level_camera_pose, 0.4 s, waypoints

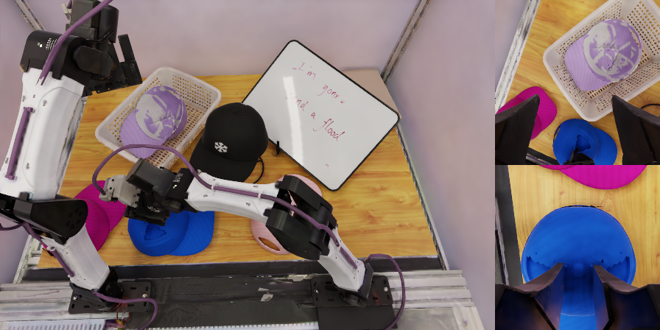R -264 752 271, -67 74 2, 4 0 100, 28. L -319 503 494, -35 67 65, 91 9 40, 84. Camera 847, -1 87 49, 100 1 0
R434688318433574502504500600028 L420626373465567565591509540084

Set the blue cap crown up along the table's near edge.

R434688318434575502505501600000 L420626373465567565591509540085
